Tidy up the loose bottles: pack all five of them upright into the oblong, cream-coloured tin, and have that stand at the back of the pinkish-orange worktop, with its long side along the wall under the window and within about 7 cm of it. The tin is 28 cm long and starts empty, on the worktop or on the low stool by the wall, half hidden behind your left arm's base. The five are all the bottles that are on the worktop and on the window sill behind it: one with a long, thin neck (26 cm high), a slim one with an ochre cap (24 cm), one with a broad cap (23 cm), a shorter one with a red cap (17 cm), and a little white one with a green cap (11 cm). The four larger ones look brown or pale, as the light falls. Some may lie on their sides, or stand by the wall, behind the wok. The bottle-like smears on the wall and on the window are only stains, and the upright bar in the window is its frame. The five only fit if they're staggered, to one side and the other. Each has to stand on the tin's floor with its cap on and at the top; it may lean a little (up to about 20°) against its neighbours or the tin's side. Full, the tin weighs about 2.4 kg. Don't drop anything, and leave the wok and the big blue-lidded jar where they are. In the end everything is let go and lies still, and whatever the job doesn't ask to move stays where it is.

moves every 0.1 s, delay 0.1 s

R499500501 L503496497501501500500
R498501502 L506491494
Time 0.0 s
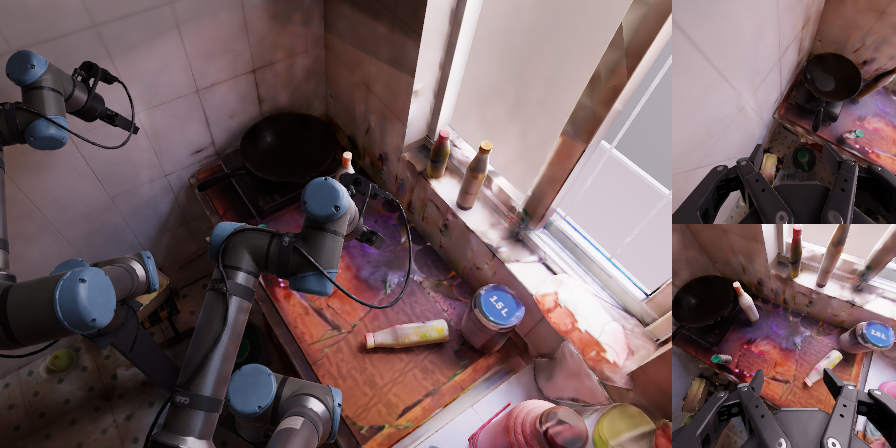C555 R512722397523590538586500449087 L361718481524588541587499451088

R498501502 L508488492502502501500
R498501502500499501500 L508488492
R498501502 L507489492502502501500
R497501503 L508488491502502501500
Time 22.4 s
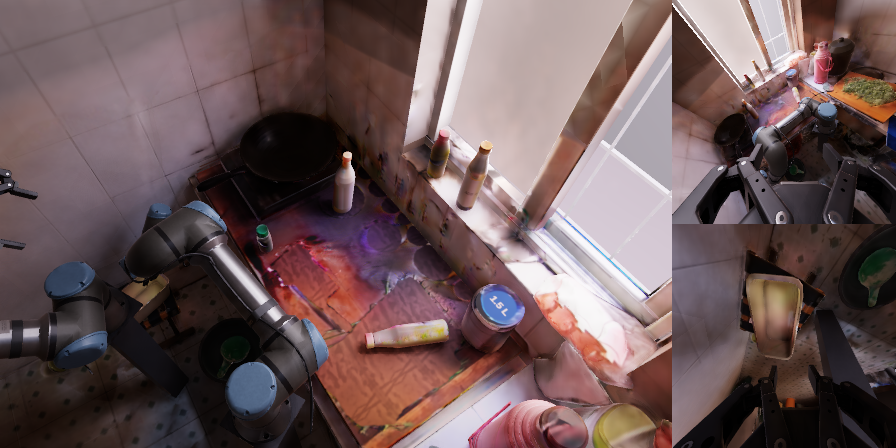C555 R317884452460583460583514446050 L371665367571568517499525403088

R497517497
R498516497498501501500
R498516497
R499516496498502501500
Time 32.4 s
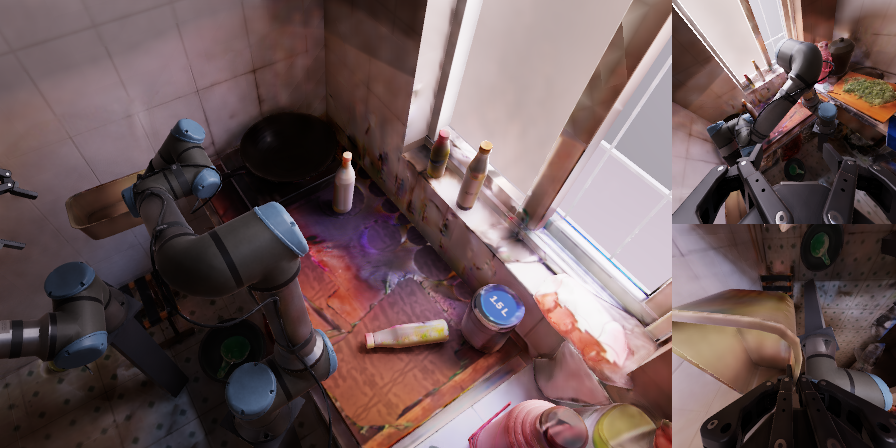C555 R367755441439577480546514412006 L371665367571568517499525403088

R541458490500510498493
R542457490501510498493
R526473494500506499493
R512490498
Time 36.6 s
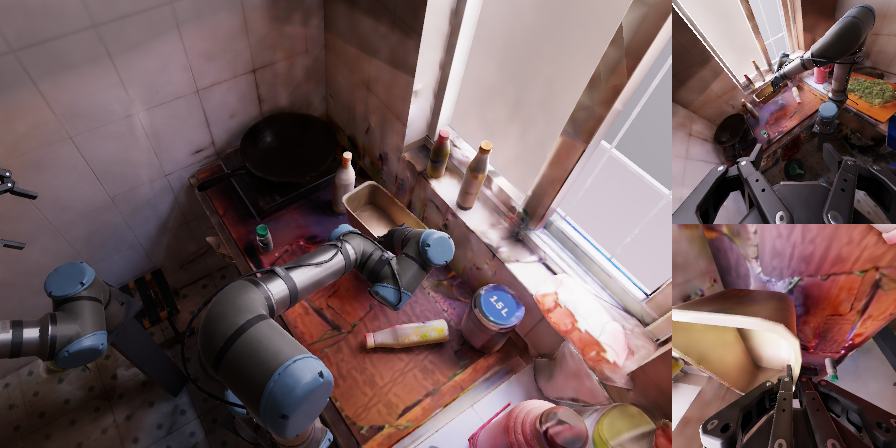C555 R529768422469578554424514436006 L371665367571568517499525403088

R512510506500502500493
R512510507500502500493
R512510506
R513510507500502500493
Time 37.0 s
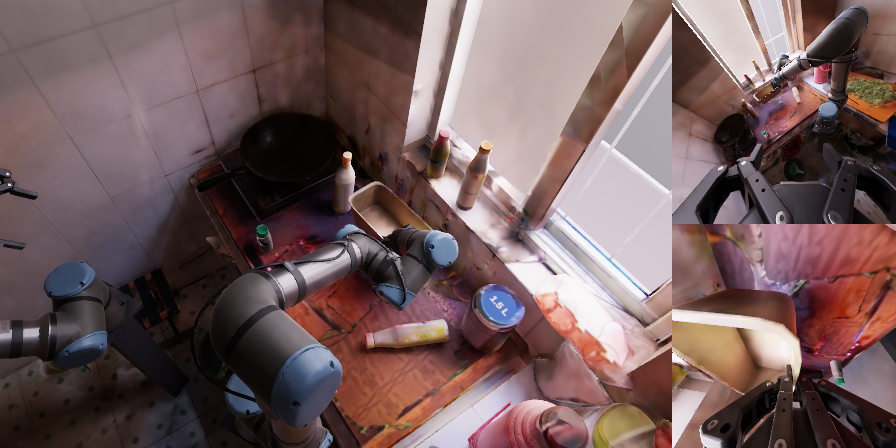C555 R534772425470578555423513438006 L371665367571568517499525403088

R511509506
R510509506500502500493
R511510505
R512511506500502500493
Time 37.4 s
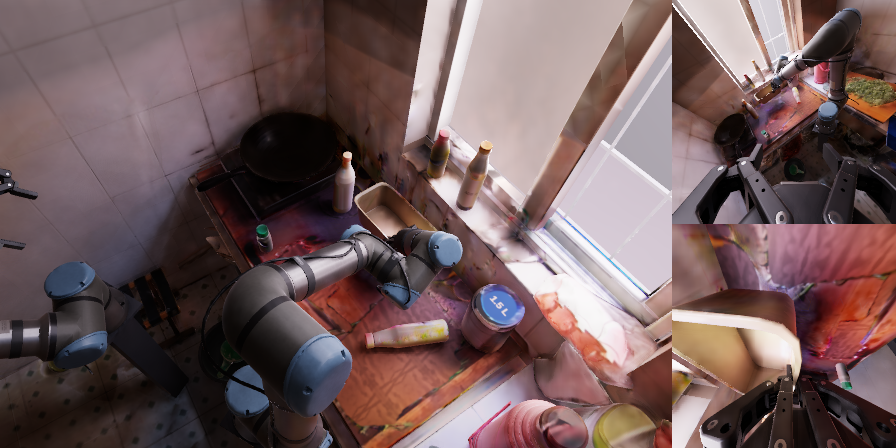C555 R537775426471578555421513440006 L371665367571568517499525403088

R511511506500502500493
R511511506
R511511506500502500494
R511510505
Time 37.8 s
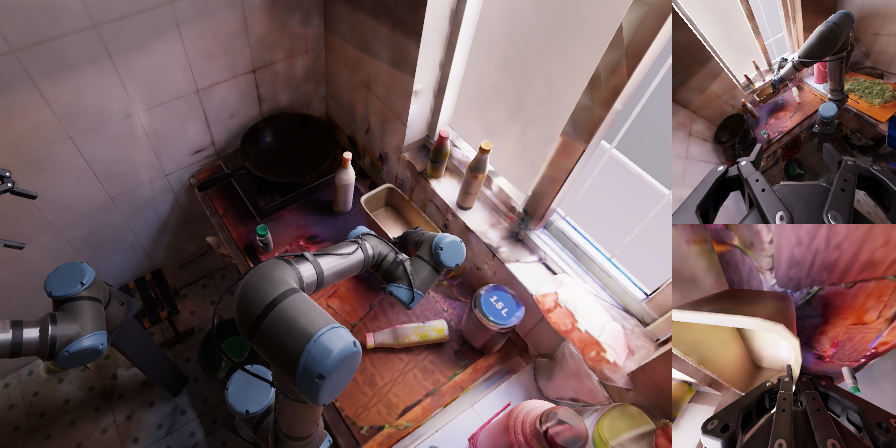C555 R541779428472578556420513441006 L371665367571568517499525403088

R509511505500502500493
R509512505500502500493
R509513505
R510513505500502500494
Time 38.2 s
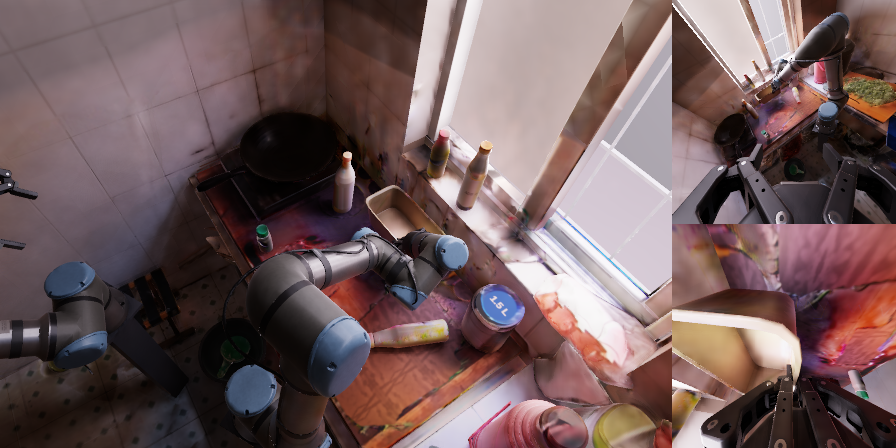C555 R544784430473578556419513443006 L371665367571568517499525403088

R510513505500502500493
R509513505500503500493
R508512504
R507513503
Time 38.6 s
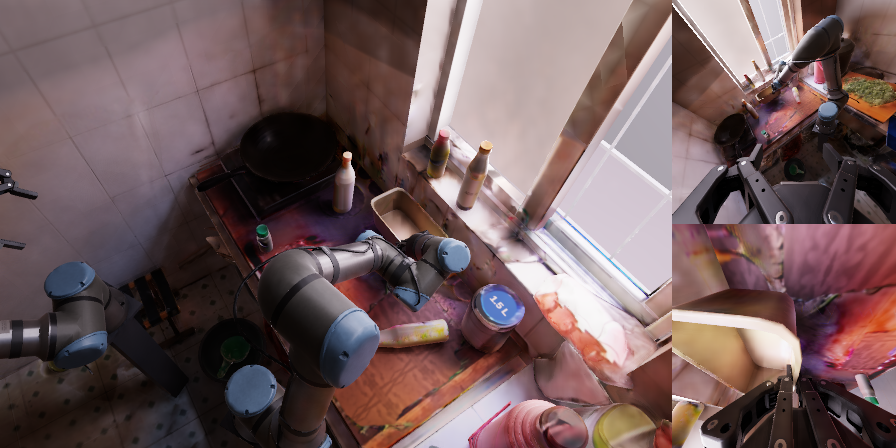C555 R547788432474578557417513445006 L371665367571568517499525403088

R507515503
R506515503500501499493
R506515504
R506515503
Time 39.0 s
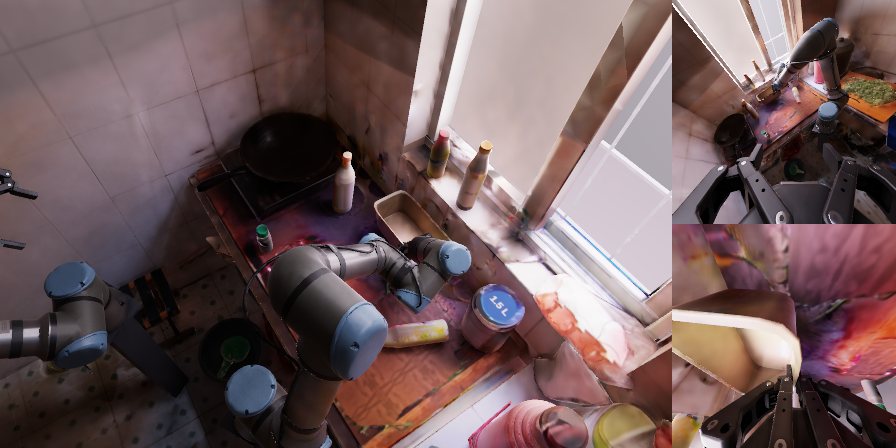C555 R549793433476578557417513446006 L371665367571568517499525403088

R505515503500501501493
R504514502
R502515502
R501516501
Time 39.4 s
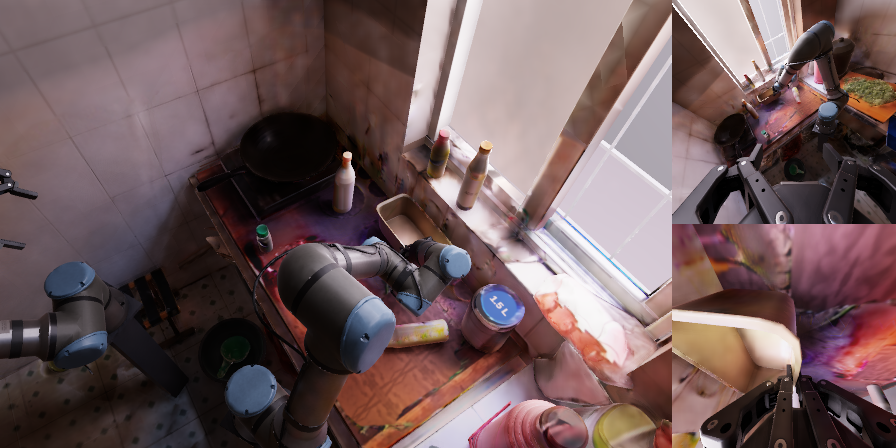C555 R551799434475578558416513447006 L371665367571568517499525403088

R501516501
R501512500
R500510500
R500507499
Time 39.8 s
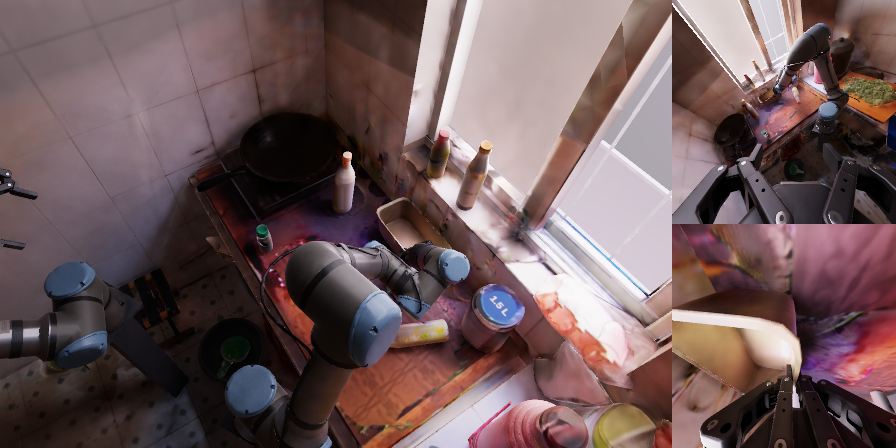C555 R551803434475578558416513447006 L371665367571568517499525403088

R500506500
R500503500500500500524
R500502500500500499524
R500501500500500499524
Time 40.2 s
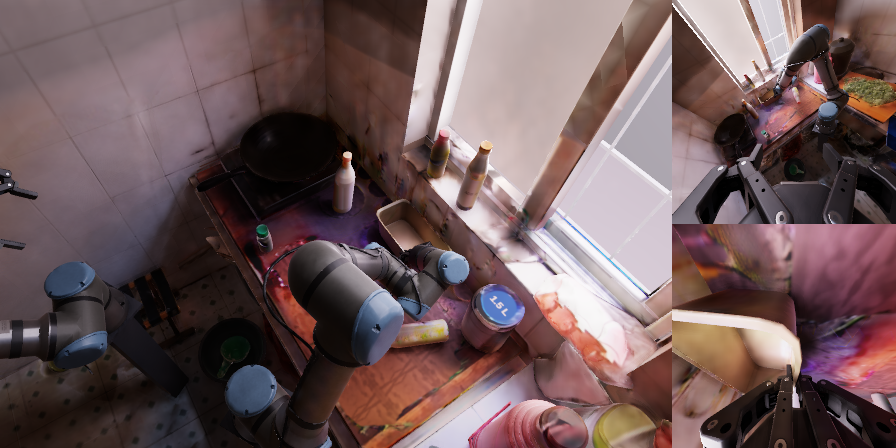C555 R551805434475578558416513447017 L371665367571568517499525403088

R500501500500500500514
hold
hold
hold
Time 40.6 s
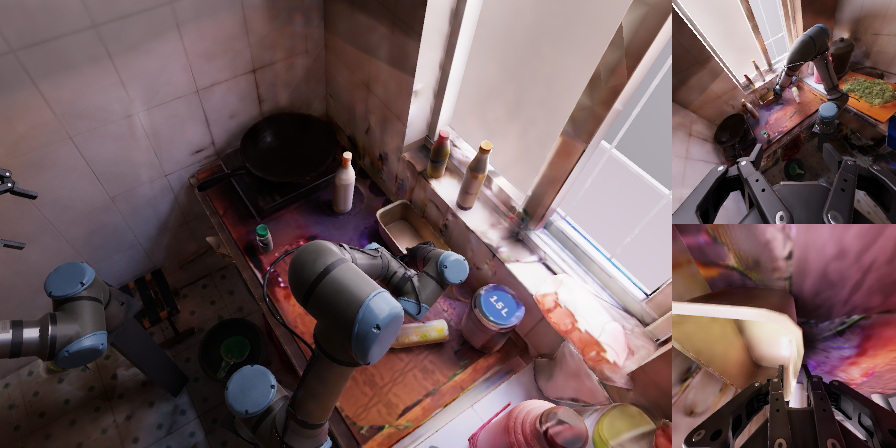C555 R551805434475578558416513447030 L371665367571568517499525403088

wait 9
R501495496
R503491492
R508475481
R512463473
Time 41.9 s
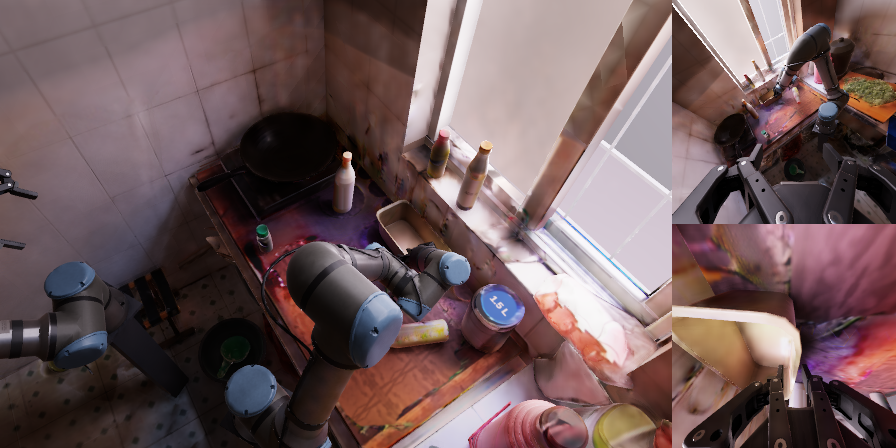C555 R552802431475578557416512447030 L371665367571568517499525403088

R510447480500500499540
R504442492500500499540
R500460501500500499540
R499483501501500500529
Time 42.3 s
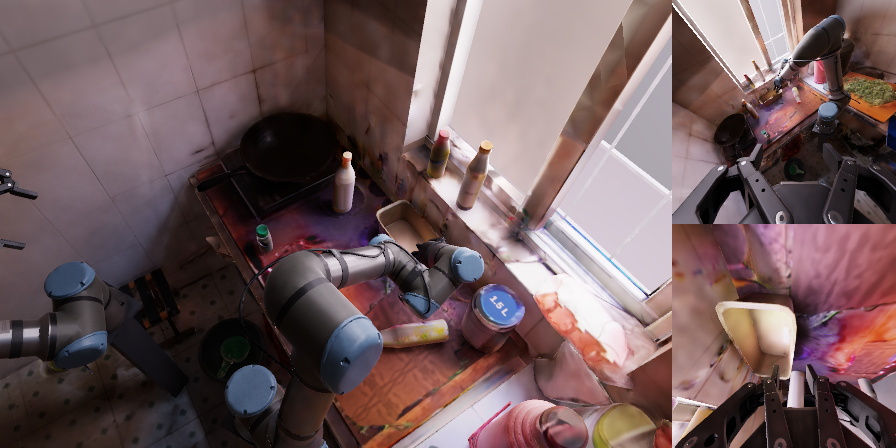C555 R555783426476578558416513447055 L371665367571568517499525403088

R499500501500500500517
R500500500500500500505
hold
hold
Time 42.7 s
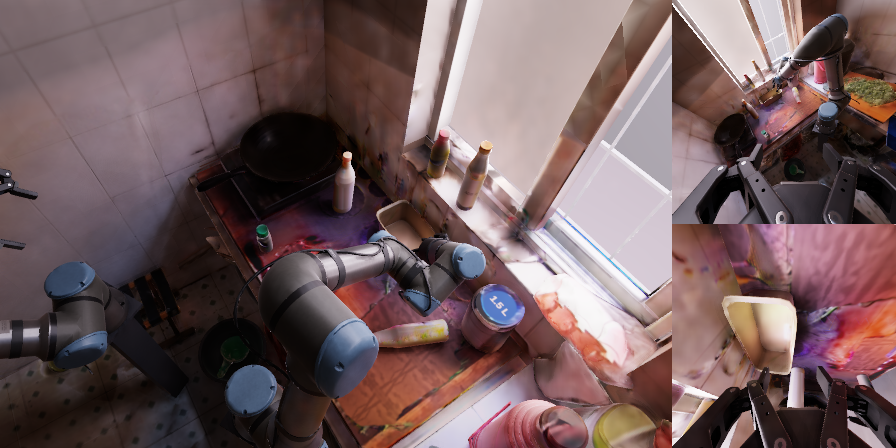C555 R555784426476578558416513447072 L371665367571568517499525403088

hold
R496500503500498500500
R485502512498494498500
R468504524496488496500
R451507534494482493500
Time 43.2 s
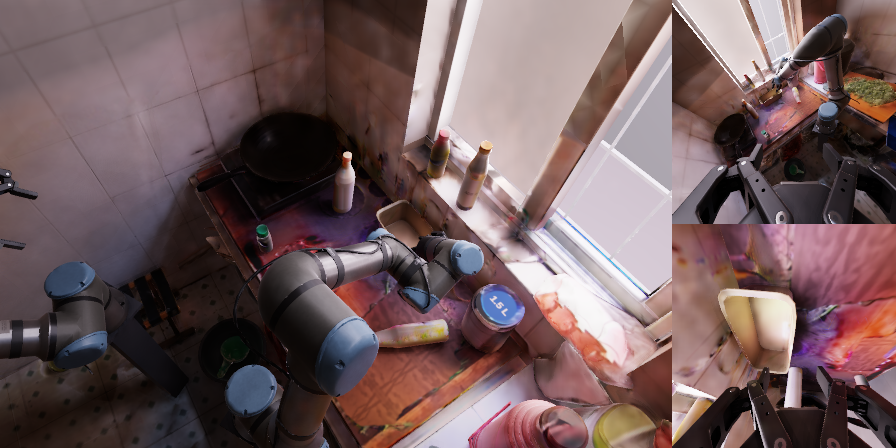C555 R550785430474580554420513441072 L371665367571568517499525403088

R435508539493477491500
R422510542492472489500
R410510540491468487500
R402509535492464485500
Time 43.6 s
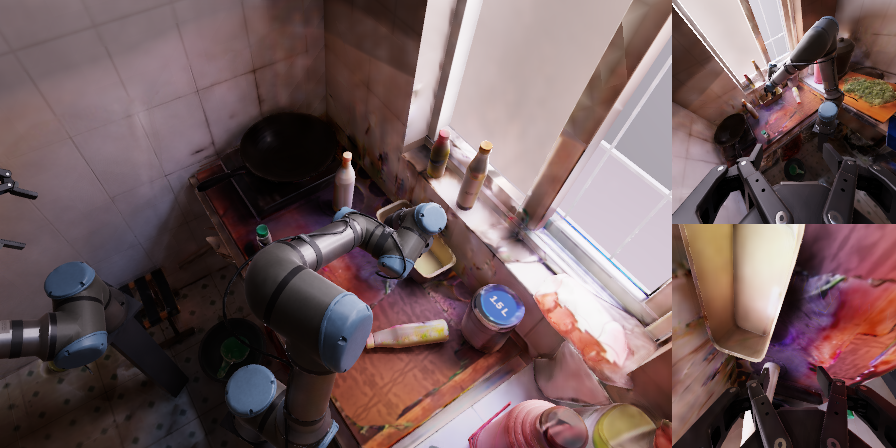C555 R523788445469588535447515417072 L371665367571568517499525403088

R398507528493462484500
R396506520493460483500
R397505512493460483500
R402502505495461483500
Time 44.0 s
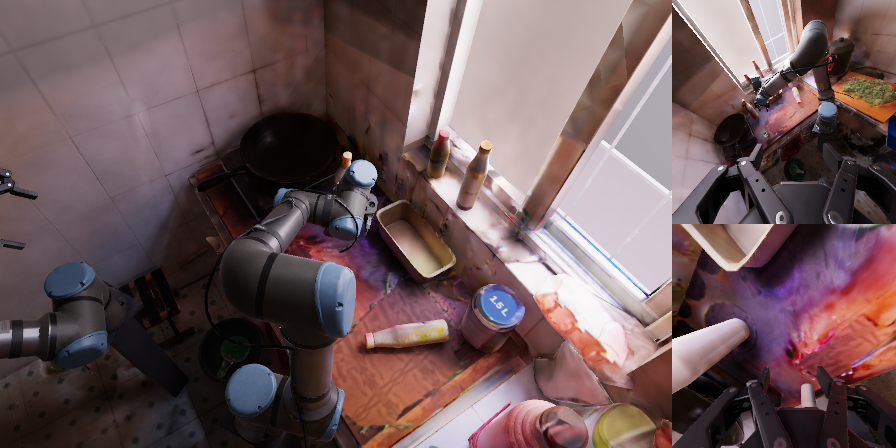C555 R484791453477597512497512401072 L371665367571568517499525403088

R410500499496463485500
R419498494497465486500
R431497492498469487500
R444496491499474489500
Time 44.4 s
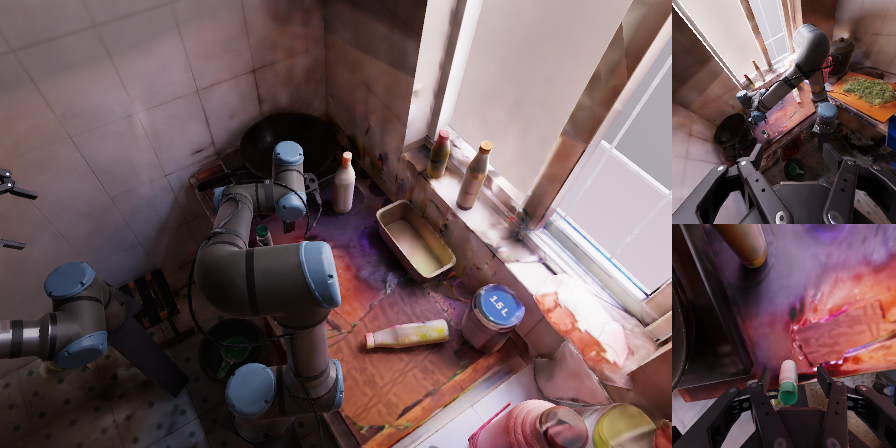C555 R454790452493600501543504410072 L371665367571568517499525403088

R459496492500481492500
R475498494500488496500
R490499498500495498500
hold
